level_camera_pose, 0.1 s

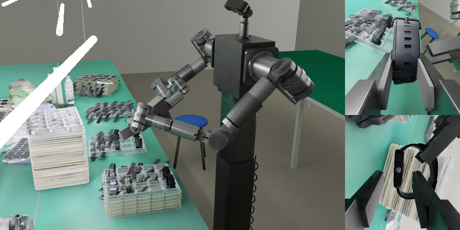R -147 697 1739, -71 45 -54, -28 -89 -37, 26. L -181 688 1685, -15 41 90, 85 -41 33, 19. Camera 903, 0 34 94, 100 0 0
R463674685429545446472411463026 L455672671485541590585459533019

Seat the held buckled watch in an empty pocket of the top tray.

R464673686429545446473411463026 L455672671485542590585459533012
